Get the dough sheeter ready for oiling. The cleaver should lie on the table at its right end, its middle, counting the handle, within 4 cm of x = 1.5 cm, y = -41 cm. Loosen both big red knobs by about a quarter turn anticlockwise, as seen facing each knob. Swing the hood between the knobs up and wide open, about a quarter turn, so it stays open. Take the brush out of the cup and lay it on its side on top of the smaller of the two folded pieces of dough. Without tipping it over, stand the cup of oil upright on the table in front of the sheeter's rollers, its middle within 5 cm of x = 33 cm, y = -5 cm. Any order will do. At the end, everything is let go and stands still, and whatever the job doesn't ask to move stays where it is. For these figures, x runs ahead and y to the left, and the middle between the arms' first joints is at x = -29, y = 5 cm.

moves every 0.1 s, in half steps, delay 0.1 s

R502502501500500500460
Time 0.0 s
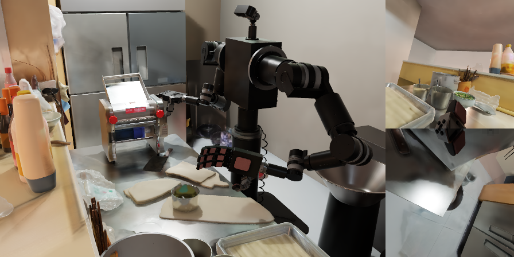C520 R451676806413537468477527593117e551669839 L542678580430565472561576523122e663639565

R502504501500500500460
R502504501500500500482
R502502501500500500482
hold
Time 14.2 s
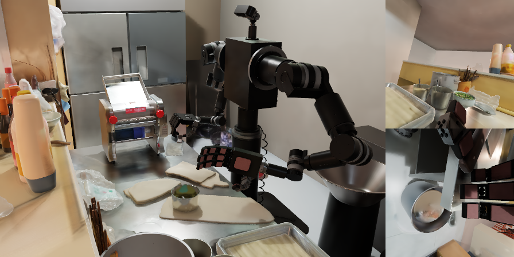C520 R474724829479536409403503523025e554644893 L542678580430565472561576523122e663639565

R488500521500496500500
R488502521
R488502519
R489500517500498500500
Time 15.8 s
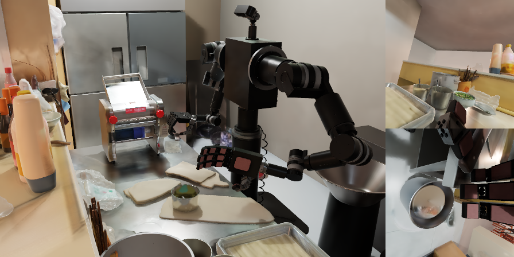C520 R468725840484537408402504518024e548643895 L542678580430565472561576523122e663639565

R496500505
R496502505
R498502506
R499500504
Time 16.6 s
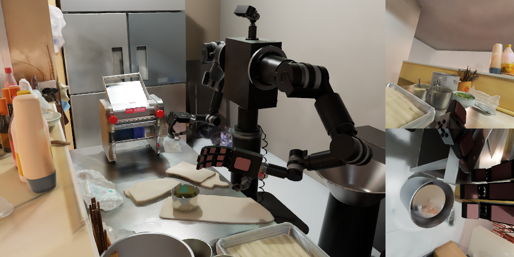C520 R467726842484536408402504518024e546643895 L542678580430565472561576523122e663639565

R499500504
R498502506
R499502504
hold
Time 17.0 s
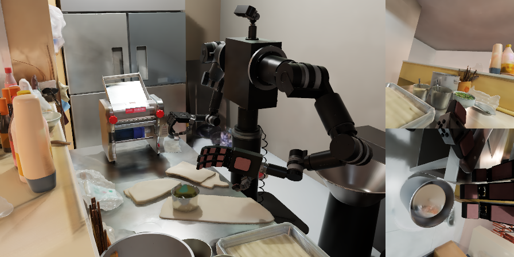C520 R467726842484536408402504518024e545643895 L542678580430565472561576523122e663639565

hold
hold
R500500500500500500534
R500500500500500500534
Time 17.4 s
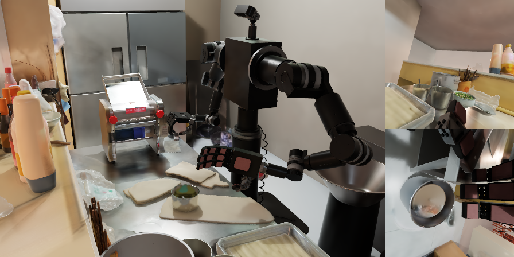C520 R467726842484537408402503518046e545643896 L542678580430565472561576523122e663639565

R500500500500500500511
R500500500
hold
hold
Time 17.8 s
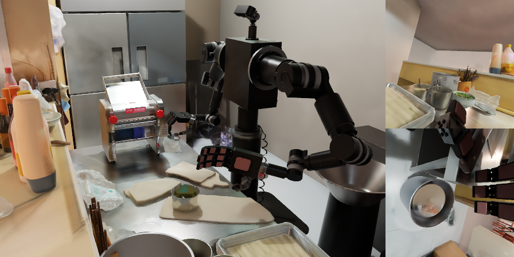C520 R467725842484537408402503518058e545642896 L542678580430565472561576523122e663639565

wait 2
R502488501
R504476500
R504484501
R501484503
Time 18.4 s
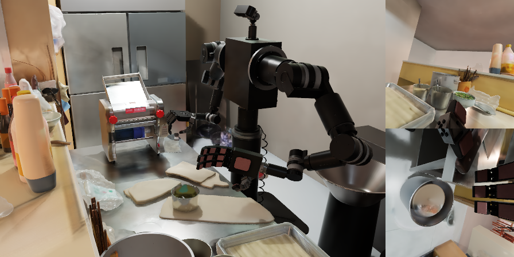C520 R467722842484537408402503518058e546639899 L542678580430565472561576523122e663639565

R500476500
R500472500
R501472503
R501472503
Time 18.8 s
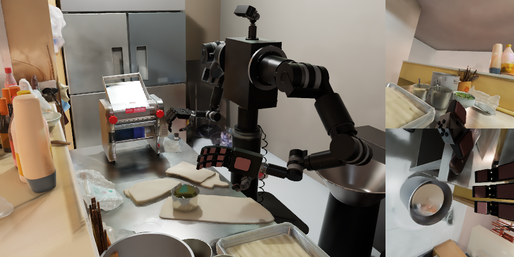C520 R467718842484537408402503518058e546636901 L542678580430565472561576523122e663639565

R502474501
R500486500
hold
hold
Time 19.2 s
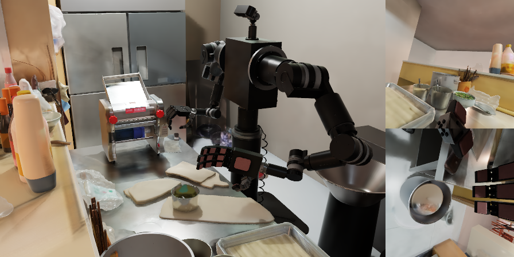C520 R468714842484537408402503518058e547632904 L542678580430565472561576523122e663639565

hold
R501500498500500500519
R501500496500500500519
R501500496500500500506
hold
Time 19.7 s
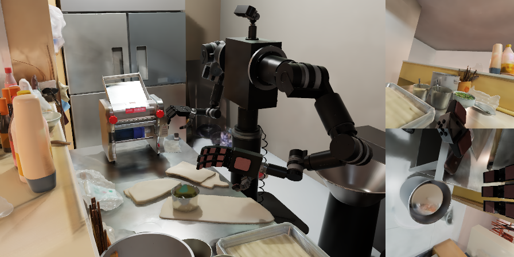C520 R468714842484537408402503518077e547632904 L542678580430565472561576523122e663639565

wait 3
R503502486502498501500e499504497
R508506452506492502500e497510492
R517508406510482506500e492520486
R528504365515474512500e488528480
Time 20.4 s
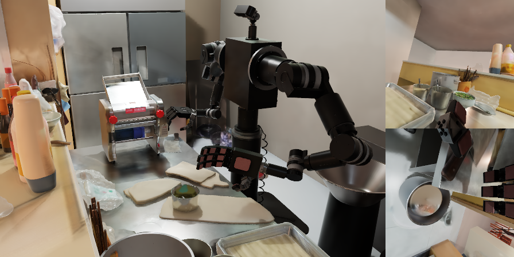C520 R469715834488540409401501514077e546634903 L542678580430565472561576523122e663639565

R535492336516470519500e486534475
R543472317519466529500e484536470
R551450307520462538500e481538467
R556428309517462545500e479538464
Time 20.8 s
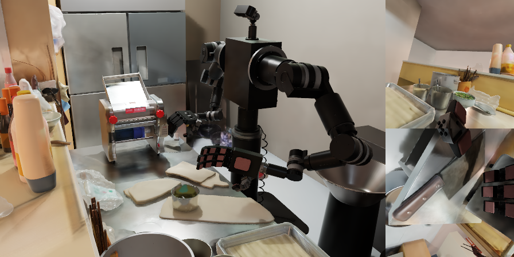C520 R478711798500553415402482488077e543641897 L542678580430565472561576523122e663639565

R556406322516464553500e478538464
R557390340512468558500e475534465
R557382363507474560500e475532465
R553386390504480557500e478528468
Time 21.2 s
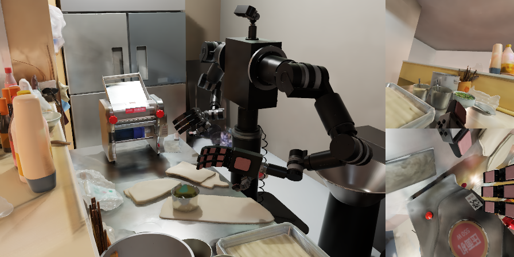C520 R492687758494563423428443459077e538649889 L542678580430565472561576523122e663639565

R545396417500486549500e481522471
R535420443499490536500e484516479
R520452469498494521500e492510488
R506482490499498508500e498504495
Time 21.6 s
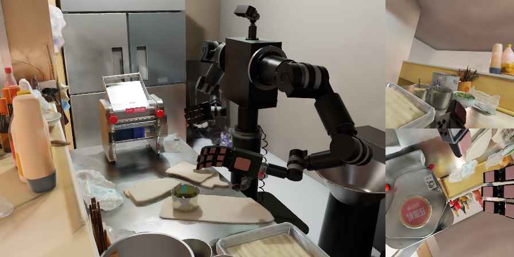C520 R499672746483560422449427455077e535652885 L542678580430565472561576523122e663639565

hold
hold
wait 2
R493500495499502502500e503506493
R471498487495510507500e503518475
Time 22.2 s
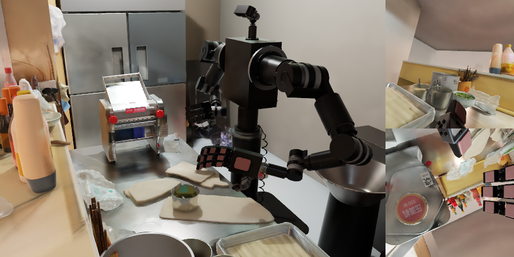C520 R498670745482559422451425455077e535654882 L542678580430565472561576523122e663639565

R444494474492518514500e506532451
R420490463488526519500e509544426
R404488461487534523500e513550404
R395486460487540523500e517550389
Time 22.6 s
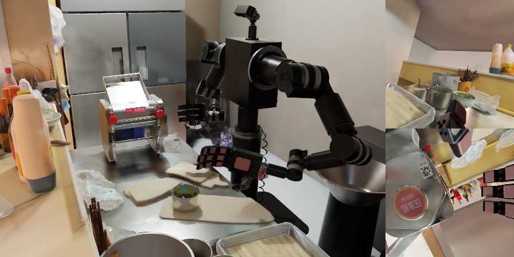C520 R485669739462551423455417468077e537661871 L542678580430565472561576523122e663639565

R394488463487546523500e521546373
R401492468490550520500e525538362
R416496474494552515500e529526359
R434502477498550510500e530514360
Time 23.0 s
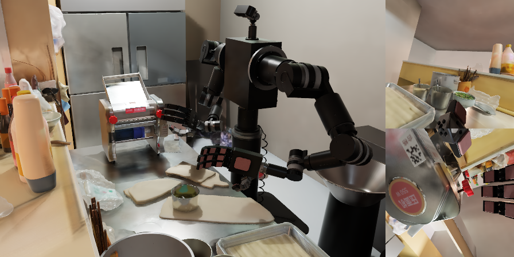C520 R462666733428536440463408489077e541669844 L542678580430565472561576523122e663639565

R453508478500548504500e531502364
R471512480504544501500e529492374
R486514480504536500500e529484391
R499514480505530498500e524482411
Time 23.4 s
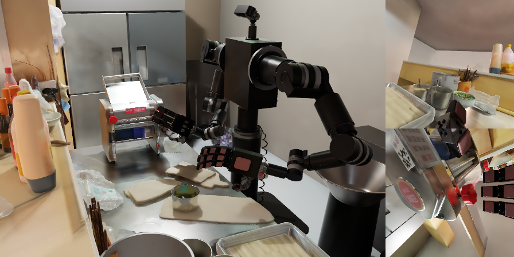C520 R453668729411533470465406500077e548670818 L542678580430565472561576523122e663639565

R506510483506522496500e518484436
R504504489503510497500e513490466
R501502496e507496488
hold
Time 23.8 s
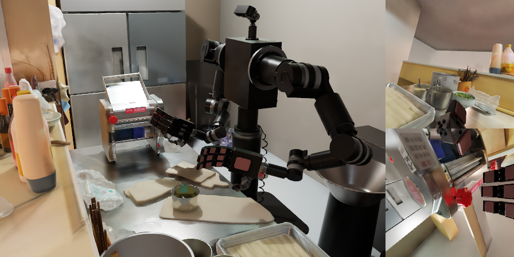C520 R453670727408535483464407501077e551667805 L542678580430565472561576523122e663639565

hold
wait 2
R493504508
R485508516
R481510521
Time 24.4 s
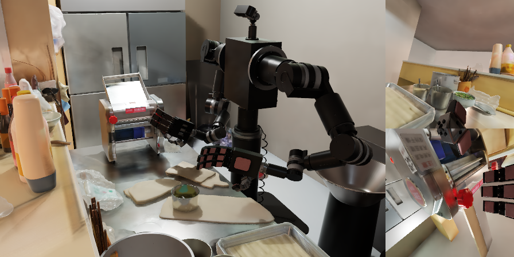C520 R452671728408535483464407501077e550667806 L542678580430565472561576523122e663639565

R479510520
R483506515
R493504519
R499506525
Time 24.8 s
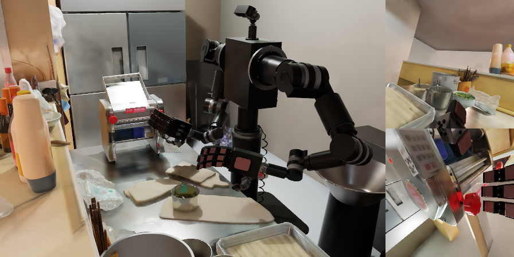C520 R449672732408535483464407502077e549668808 L542678580430565472561576523122e663639565

R501506520
R504506512
R508506512
R510506508
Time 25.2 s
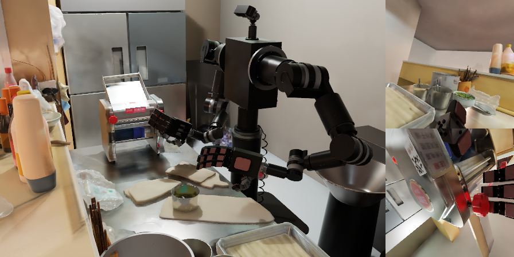C520 R450673735408535483464407502077e549668811 L542678580430565472561576523122e663639565

R509506505
R507506503
R507506503e495502509
R506504502501500498500e498502510
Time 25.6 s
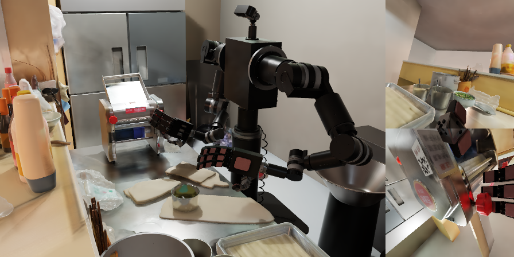C520 R452675737408535483464407502077e551668813 L542678580430565472561576523122e663639565

R502502501501500496500
R502504501503500493500
R504506501503500493500
R505506504503500493500
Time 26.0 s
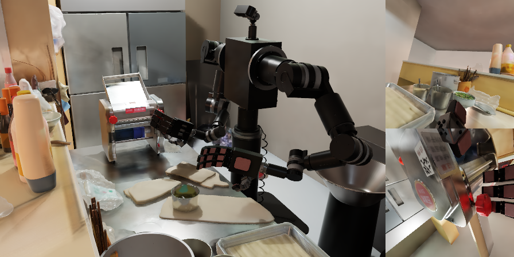C520 R452675736409539484461408500077e552668814 L542678580430565472561576523122e663639565

R505506504504500491500
R507506505504500489500
R509508505505500487500
R510510506506500485500
